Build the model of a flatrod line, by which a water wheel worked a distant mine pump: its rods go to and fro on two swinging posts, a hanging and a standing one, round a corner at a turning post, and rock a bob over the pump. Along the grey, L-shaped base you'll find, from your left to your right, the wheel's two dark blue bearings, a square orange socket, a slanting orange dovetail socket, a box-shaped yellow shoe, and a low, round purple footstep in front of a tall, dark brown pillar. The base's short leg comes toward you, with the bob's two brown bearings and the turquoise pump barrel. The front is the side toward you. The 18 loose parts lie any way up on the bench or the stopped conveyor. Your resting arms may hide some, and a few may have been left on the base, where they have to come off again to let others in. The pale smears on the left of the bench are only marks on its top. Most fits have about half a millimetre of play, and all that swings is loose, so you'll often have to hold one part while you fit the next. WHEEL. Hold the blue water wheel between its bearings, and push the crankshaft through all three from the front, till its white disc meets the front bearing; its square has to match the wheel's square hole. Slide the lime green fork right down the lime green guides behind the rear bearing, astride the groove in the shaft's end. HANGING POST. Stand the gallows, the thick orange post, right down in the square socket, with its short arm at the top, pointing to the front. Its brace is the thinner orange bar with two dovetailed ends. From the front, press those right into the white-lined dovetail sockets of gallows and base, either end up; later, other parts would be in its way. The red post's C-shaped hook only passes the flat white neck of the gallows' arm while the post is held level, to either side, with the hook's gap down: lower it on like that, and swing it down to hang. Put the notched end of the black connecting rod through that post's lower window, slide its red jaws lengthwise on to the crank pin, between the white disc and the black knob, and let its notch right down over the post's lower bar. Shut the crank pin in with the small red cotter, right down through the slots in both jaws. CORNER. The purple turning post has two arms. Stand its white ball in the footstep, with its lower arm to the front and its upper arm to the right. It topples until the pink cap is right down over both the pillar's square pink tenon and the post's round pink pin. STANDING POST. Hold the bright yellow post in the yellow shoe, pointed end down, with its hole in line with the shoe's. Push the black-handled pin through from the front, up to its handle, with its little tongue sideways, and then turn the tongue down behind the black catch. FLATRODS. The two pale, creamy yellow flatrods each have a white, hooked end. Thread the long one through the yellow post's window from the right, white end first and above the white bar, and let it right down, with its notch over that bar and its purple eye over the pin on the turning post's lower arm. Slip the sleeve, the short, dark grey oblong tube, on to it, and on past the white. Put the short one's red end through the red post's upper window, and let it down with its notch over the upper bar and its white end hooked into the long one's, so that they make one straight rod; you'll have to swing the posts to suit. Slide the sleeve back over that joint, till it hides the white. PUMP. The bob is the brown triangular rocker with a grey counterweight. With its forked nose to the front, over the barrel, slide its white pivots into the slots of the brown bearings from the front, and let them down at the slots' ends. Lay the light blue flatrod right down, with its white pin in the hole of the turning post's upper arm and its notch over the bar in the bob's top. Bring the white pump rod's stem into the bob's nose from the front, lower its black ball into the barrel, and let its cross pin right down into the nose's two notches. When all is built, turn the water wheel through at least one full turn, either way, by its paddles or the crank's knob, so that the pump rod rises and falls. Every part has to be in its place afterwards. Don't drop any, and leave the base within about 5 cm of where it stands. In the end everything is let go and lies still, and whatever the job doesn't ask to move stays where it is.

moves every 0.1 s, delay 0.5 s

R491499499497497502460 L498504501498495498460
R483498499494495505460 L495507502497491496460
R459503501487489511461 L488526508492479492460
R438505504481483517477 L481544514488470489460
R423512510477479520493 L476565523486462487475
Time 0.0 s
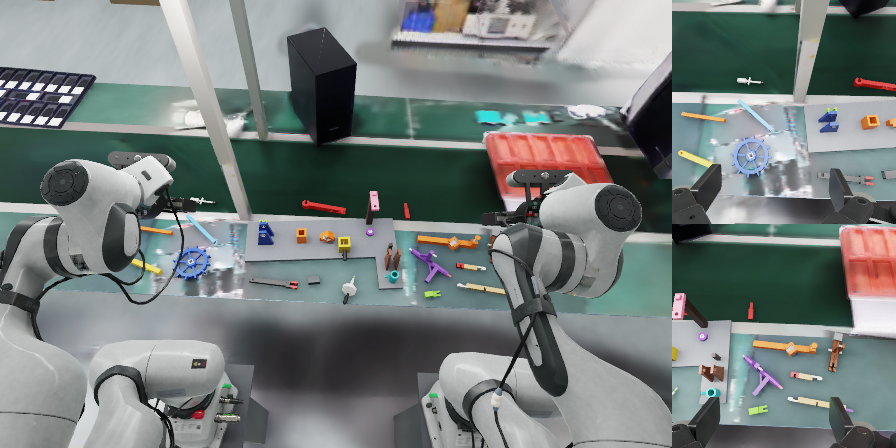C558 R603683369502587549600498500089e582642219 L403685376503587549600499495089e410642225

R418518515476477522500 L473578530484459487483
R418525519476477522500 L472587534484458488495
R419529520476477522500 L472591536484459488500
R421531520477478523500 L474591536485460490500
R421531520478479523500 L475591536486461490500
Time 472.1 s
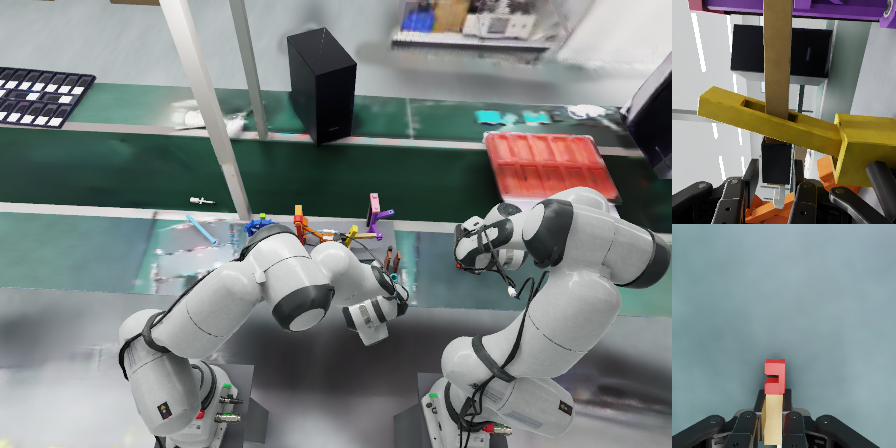C558 R620794390499600500517500599016e609633326 L503767404467497594503600504033e477662322

L488446488484476508500
L482440496476470507500
L478440502471467505500
L473446506466467502500
L470452507464468499500
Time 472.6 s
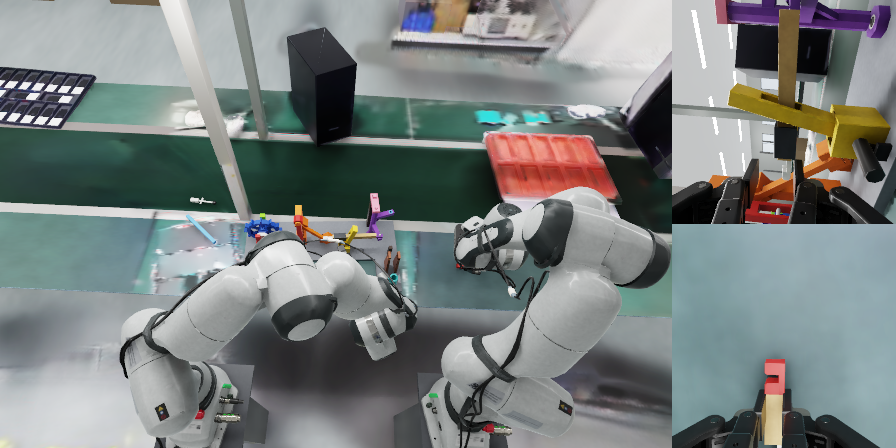C558 R620794390499600500516500599016e609633326 L506765392464498593502600503033e478660318

R500491501 L469460507462472494500
R500481501 L469464506461474490500
R502465494495499497490 L469467505461479485500
R505449488491498495490 L470468506461482480500
R492433482486496485490 L471471507464486473500
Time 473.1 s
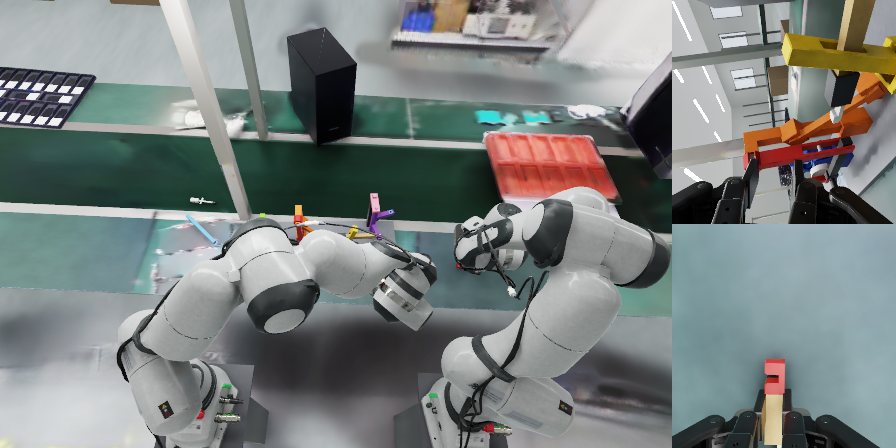C558 R620794390499600500516500599016e609633326 L498746389430519568500596473033e469648318

R478423479484495477490 L470471508467489468500
R455425480489494465490 L470474508472493463500
R438431484497493457490 L468476507476496460500
R427444488510492455490 L468483504483500460500
R425454489520490457490 L468488501489503461500
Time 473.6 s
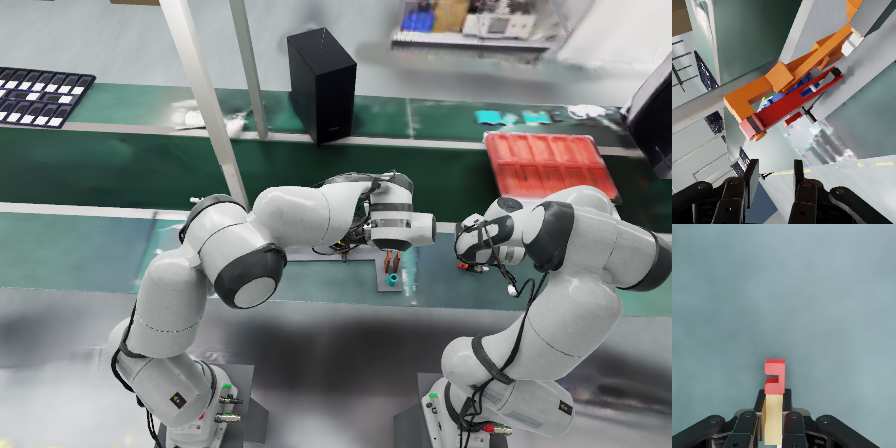C558 R620788387501600493515507599016e605630322 L486734391419555522530570435033e453637323

R428462494530488463490 L474493497495504470500
R431466499537486468490 L480497494499504478500
R431470506542485476490 L488498493501504488500
R429473511545483482490 L495499494502504494500
R426478515547481491490 L498498496502504497500
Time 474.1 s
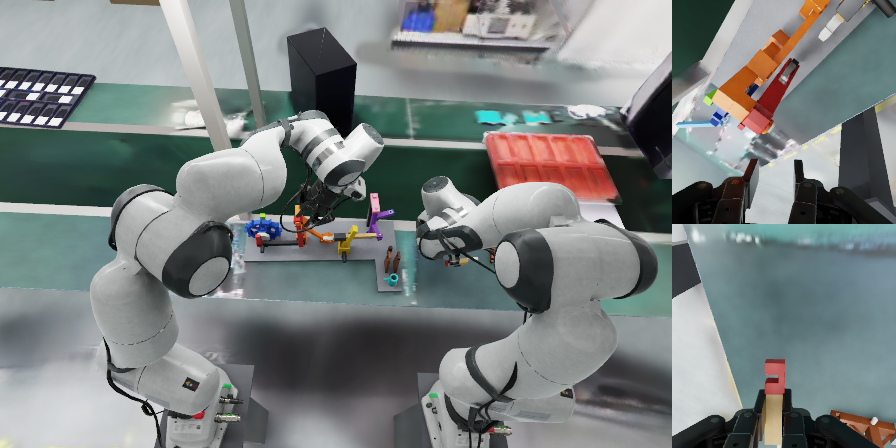C558 R598765381545588485510512599016e587621310 L476727395456589487562519424033e433625320

R422484517547479497490 L499497498501504498500
R418491519545477504490 L499496498501503498500
R415496519543476509490 L499496499501503498500
R412500521541474515490 L498496499502503498500
R409502522538473520490e461527532 L497496499
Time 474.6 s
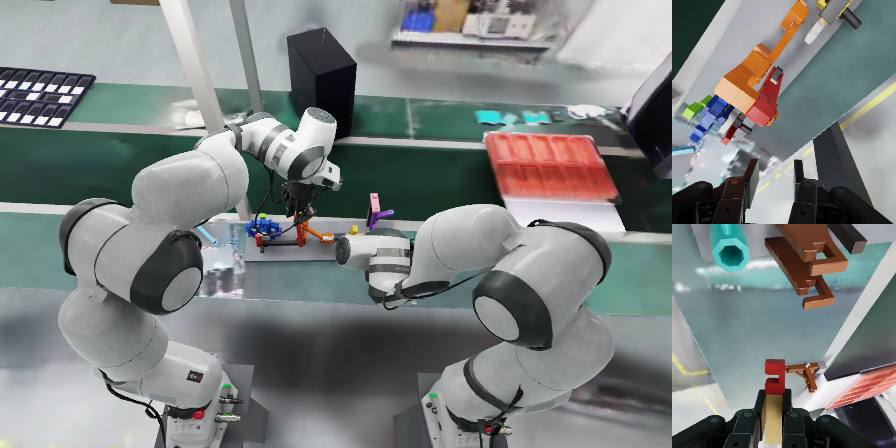C558 R568754378572562531488467594016e573620304 L470727395477596484564502423033e425620311

R405505524535472525490e460531532 L497497498
R403507526532471527490 L497498499
R402510528528470529490
R402515530524469531490
R416519530518474528490 L501502501
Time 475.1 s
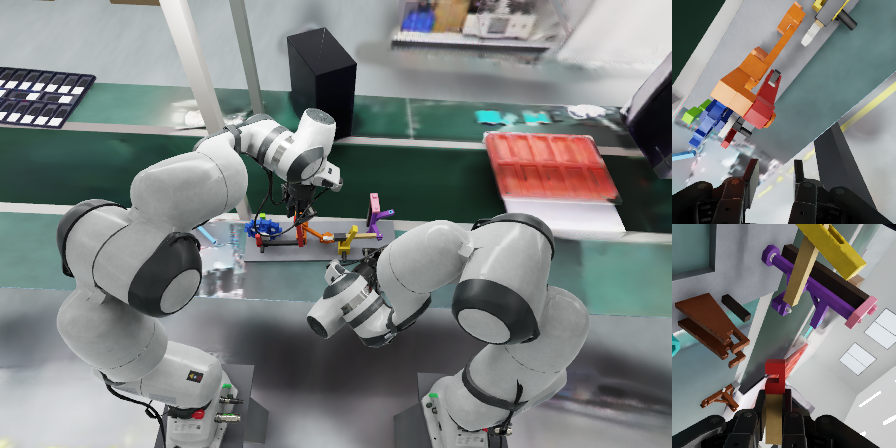C558 R539749381552533579467423554016e562624308 L471727395478597485562502421033e425619310

R430521529513480524490 L502502501
R448527534507487517490 L502501501
R460532540504492512490 L502501501
R470530538502495509490 L502501502
R476527533501497508490 L501501502
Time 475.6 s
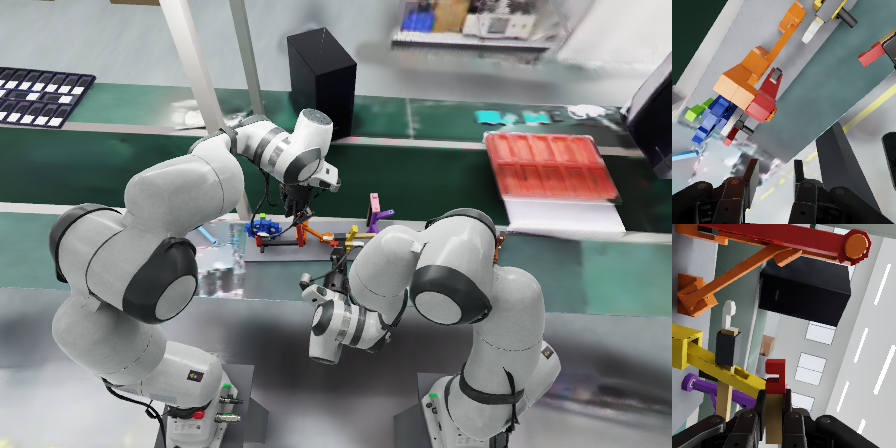C558 R505750389510508599481402510016e549635318 L470726394479597486561502421033e424619308

R480519521500497507490 L501501502
R483512511500496507490 L501501502
R485506505500496506490 L501501502
R486503503500495506490 L502501502
R487501502500495506490 L502501502
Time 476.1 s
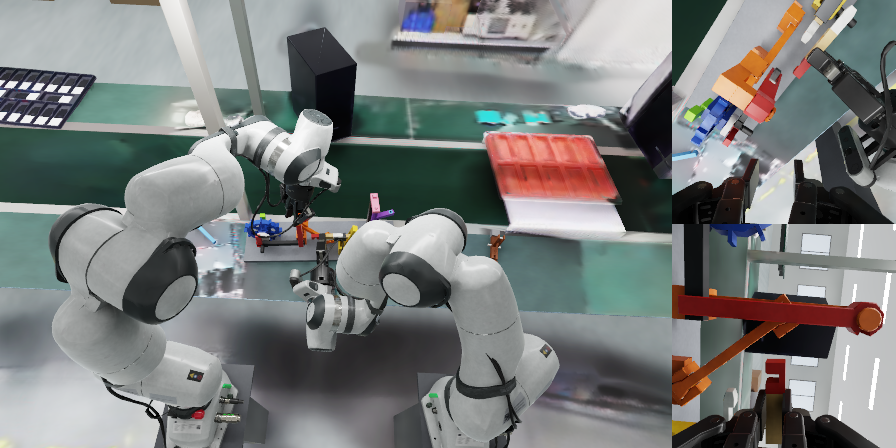C558 R492759401498501600492400500016e542648327 L470726394479597486561502421033e424619308

R487502502500495506490 L502501502
R491503502499497505490 L501500502
R494504502499498503490 L501500501
R497503502
R499502502
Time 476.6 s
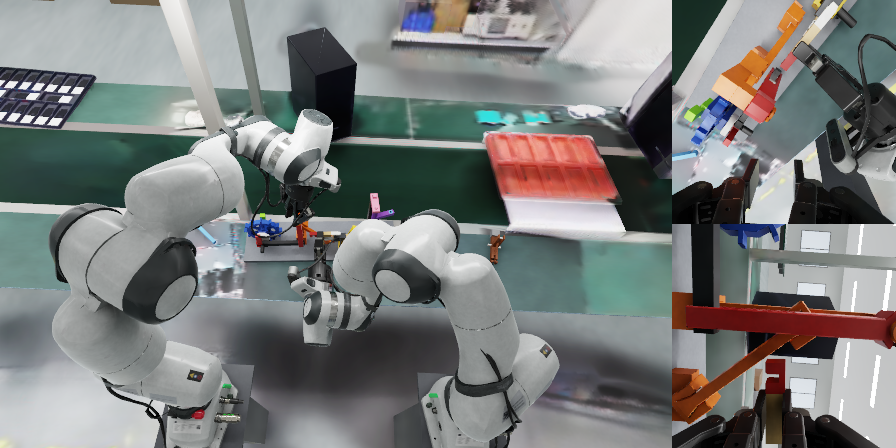C558 R490762405499500600493400500016e540653330 L470726394479597486561502421033e424619308

R501502501
hold
hold
hold
hold
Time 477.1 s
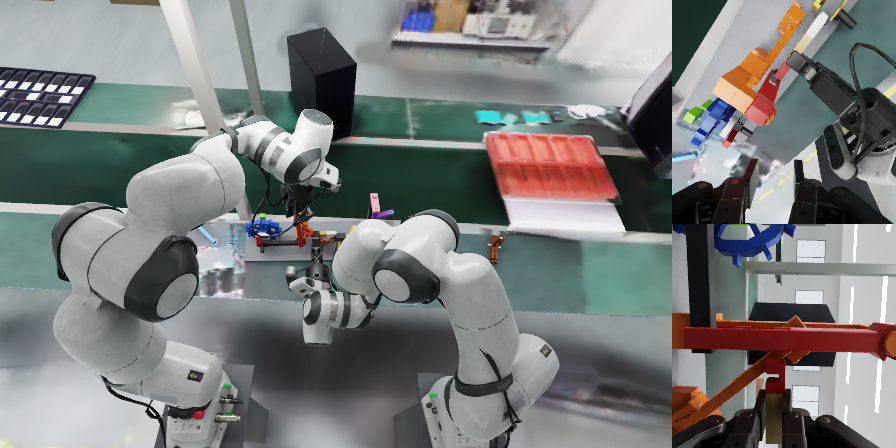C558 R487762405495500600498400500016e540653330 L470726394479597486561502421033e424619308

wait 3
R498499499
R496499499500501501490
R494500499
R493500499
R495501499
R498501499
hold
hold
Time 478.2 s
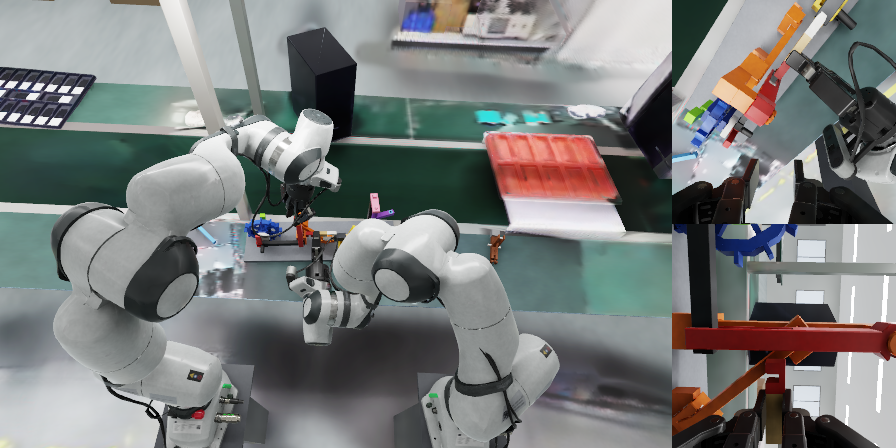C558 R487763405495500600498400500016e540653331 L470726394479597486561502421033e424619308

hold
hold
R499500499
R498500499
R498500499
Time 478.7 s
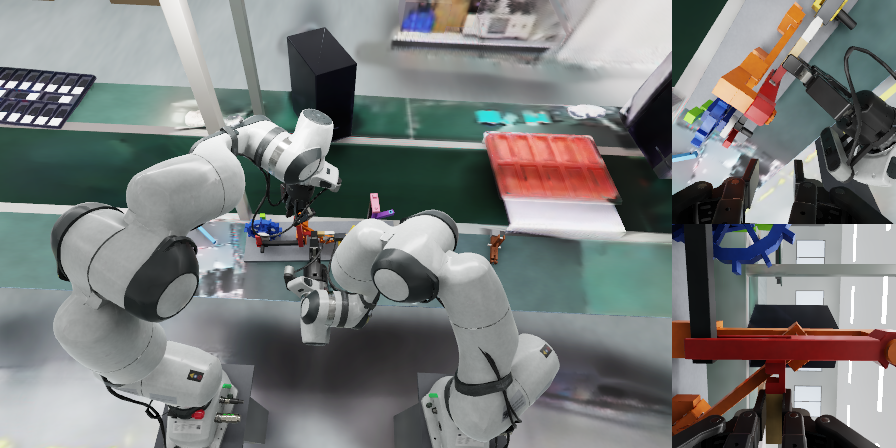C558 R485763405495500600499400500016e540654331 L470726394479597486561502421033e424619308

R498500499
R498500499
R498500499
R499499498
R499499498
R499499498
R499499498
R499499499
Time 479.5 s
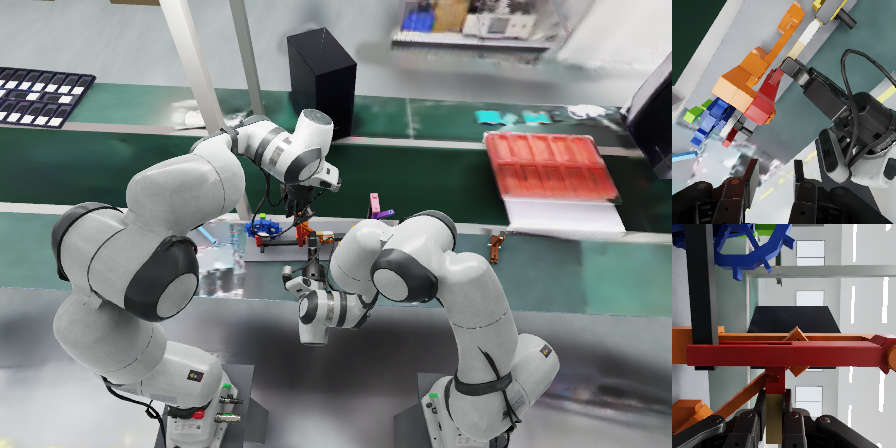C558 R484763405495501600500400501016e539655331 L470726394479597486561502421033e424619308

R499498499
R499498500
R499498500
R498499500
R497499500
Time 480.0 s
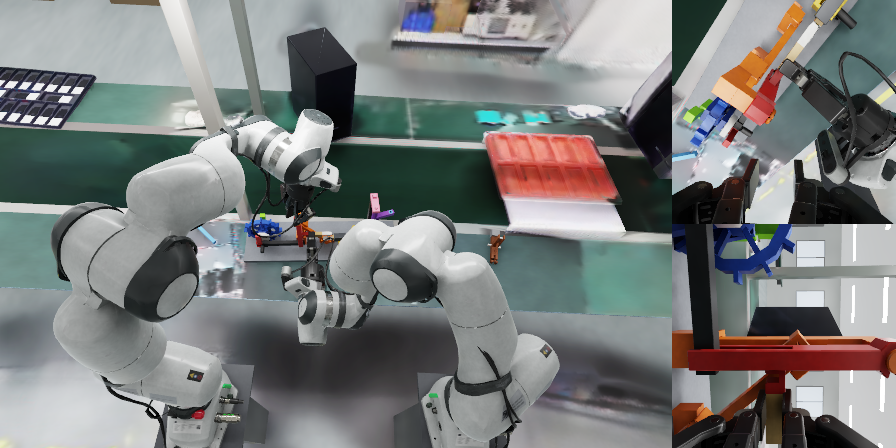C558 R483763405495501600501400501016e539655331 L470726394479597486561502421033e424619308

R496499499
R495499498
R494499498
R494499498
R494499498
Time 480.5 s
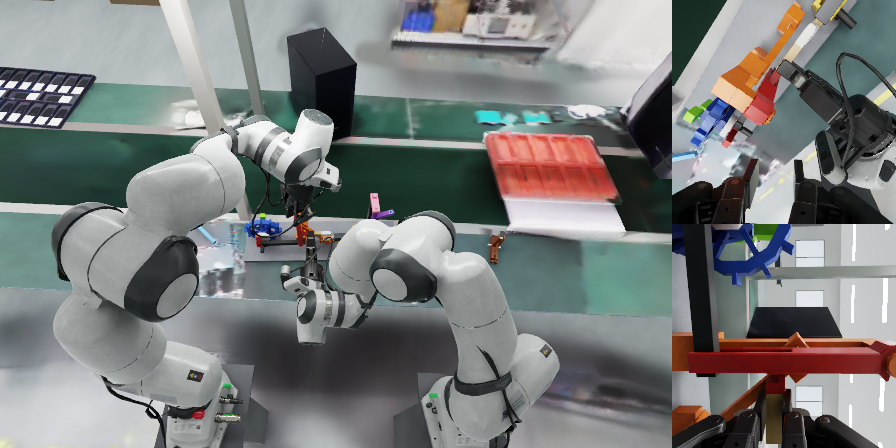C558 R482763406495500600501400501016e539655331 L470726394479597486561502421033e424619308

R495500498
R497500498
R498500498
hold
R501499498
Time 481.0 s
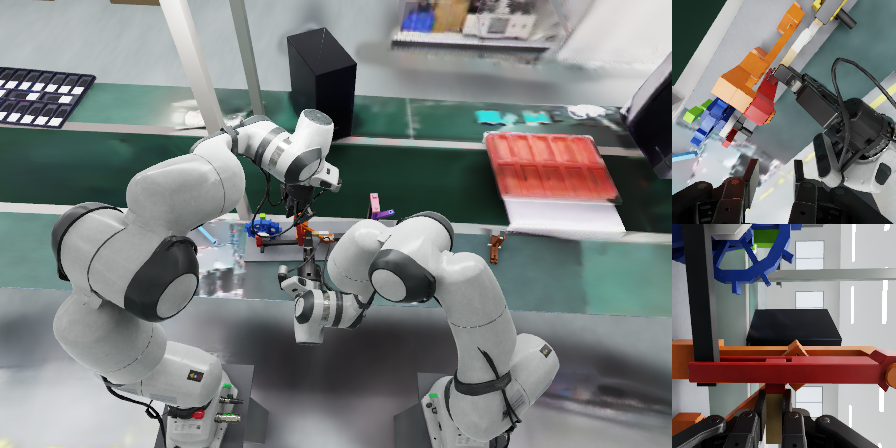C558 R480763405495500600501400500016e538656331 L470726394479597486561502421033e424619308

R501499498
R501499498
R500498498
R500498499
hold
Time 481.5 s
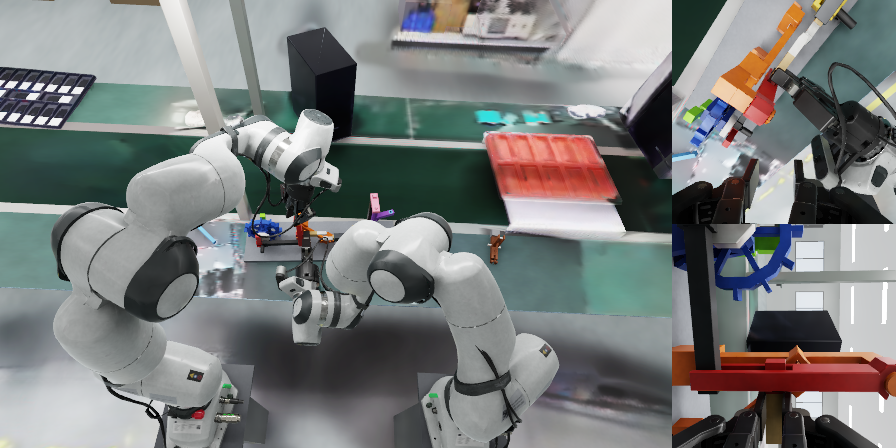C558 R479763405495500600501400500016e538657331 L470726394479597486561502421033e424619308

R502498501
R502499501
R502499501
R501499501
hold
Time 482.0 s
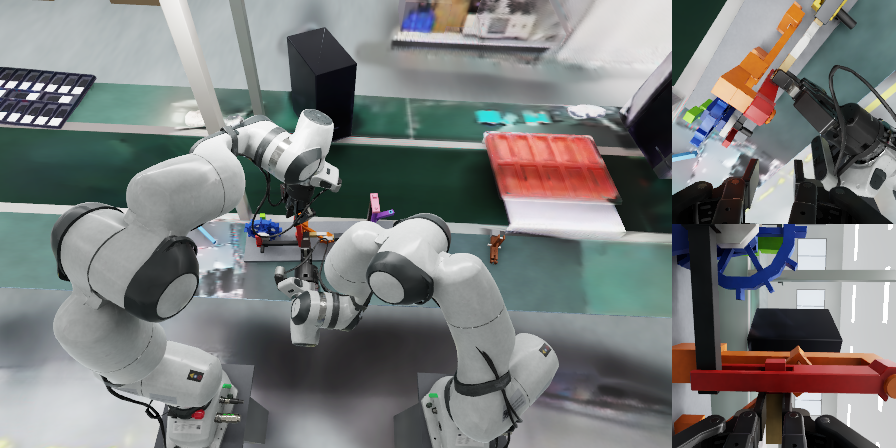C558 R479763405496501600499400501016e537657331 L470726394479597486561502421033e424619308

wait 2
R500500499
R500502499
R500504499
R500506499
R500508499
R500509500
R500509500
R499510500
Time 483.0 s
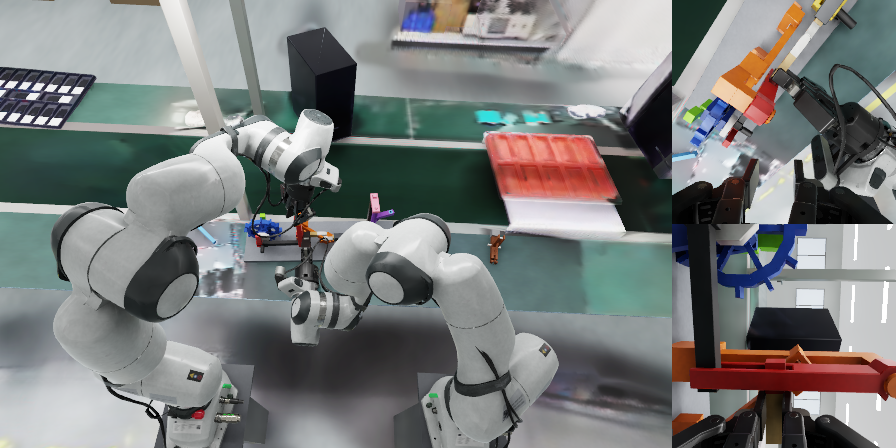C558 R479763405496500600498400500016e537657331 L470726394479597486561502421033e424619308

R499508500
R499507500
R499506501
R499505501
R499504501
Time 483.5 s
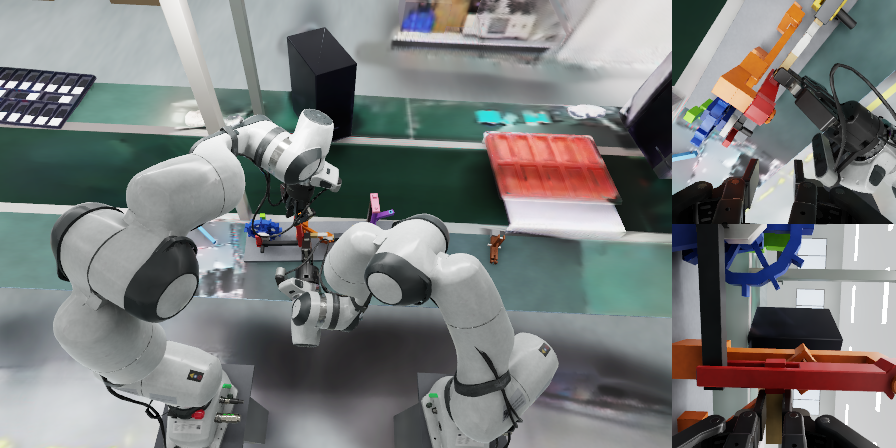C558 R479764405496500600498400500016e537657331 L470726394479597486561502421033e424619308

R499504501
R499503500
R499501500
hold
hold
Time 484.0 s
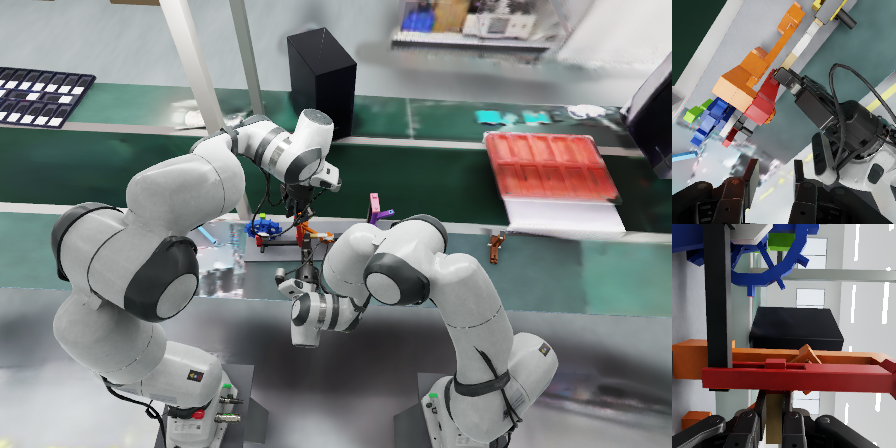C558 R479766405497500600497400500016e536658331 L470726394479597486561502421033e424619308

hold
hold
R501500500500501501490
R503500500500502502490
R503501500
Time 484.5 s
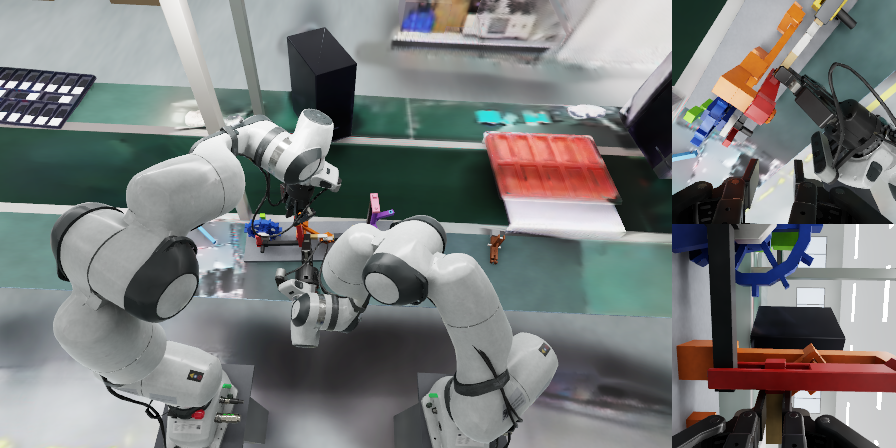C558 R479767405497501600498400500016e536659331 L470726394479597486561502421033e424619308

R503501499
R502501499
R502501499
R502501499
R502501499
R502501499
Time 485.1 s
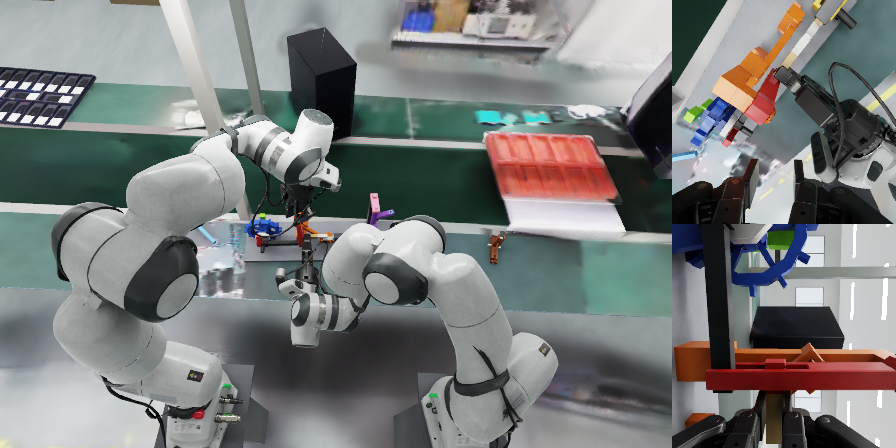C558 R479766405497500600500400500016e536659331 L470726394479597486561502421033e424619308

R502501499
R502501500
R503501500
R502501500
R502501500
R502501501
R502501501
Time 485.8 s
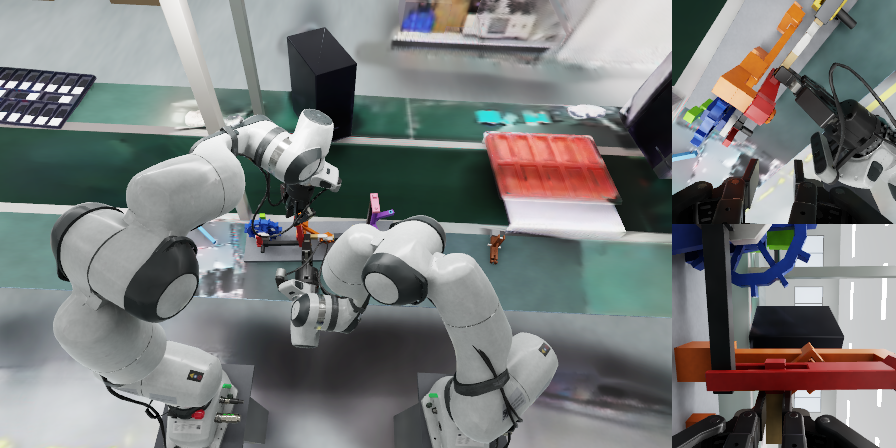C558 R479766405497500600500400500016e536660331 L470726394479597486561502421033e424619308

R502501501
hold
hold
hold
hold
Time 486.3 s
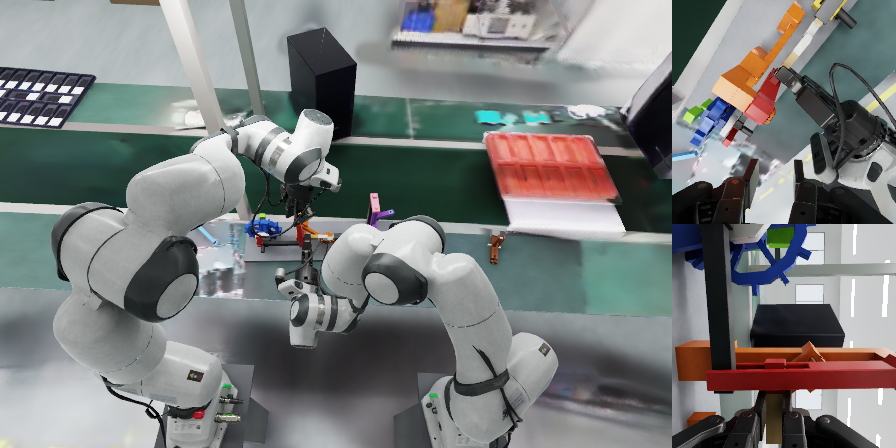C558 R479767404498500600501400500016e536660331 L470726394479597486561502421033e424619308

hold
R500500500500500499522
R500500500500500499522
R500500500500500499522
R499500500500500499513
